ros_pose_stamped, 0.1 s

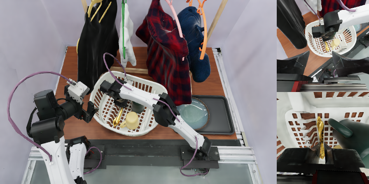R 267 116 43, 32 -13 -94, -31 -95 2, 14. L 156 240 305, 72 -51 -47, -57 -82 0, 86. Camera -151 30 965, 48 0 -88, 1 -100 1
right_pose: {position: {x: 0.2675, y: 0.1163, z: 0.0425}, orientation: {x: 0.972, y: -0.154, z: 0.173, w: 0.040}}
right_gripper: {position: 0.0143}
left_pose: {position: {x: 0.1556, y: 0.2396, z: 0.3051}, orientation: {x: 0.817, y: -0.259, z: 0.492, w: 0.153}}
left_gripper: {position: 0.0865}

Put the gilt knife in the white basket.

right_pose: {position: {x: 0.2656, y: 0.1181, z: 0.0427}, orientation: {x: 0.973, y: -0.155, z: 0.168, w: 0.032}}
right_gripper: {position: 0.0000}
left_pose: {position: {x: 0.1557, y: 0.2397, z: 0.3048}, orientation: {x: 0.817, y: -0.259, z: 0.491, w: 0.153}}
left_gripper: {position: 0.0872}
